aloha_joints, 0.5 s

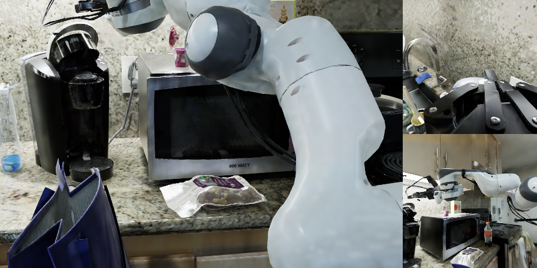R joints -1 47 26 -51 55 165 105, 928 220 434, 81 56 -16, 57 -82 0, 0. Camera -431 351 536, 90 -30 -31, -31 -95 1
[-0.011, 0.814, 0.458, -0.893, 0.953, 2.872, 1.839, 0.00]

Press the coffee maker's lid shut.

[0.035, 0.874, 0.419, -0.798, 0.909, 2.854, 1.898, 0.00]
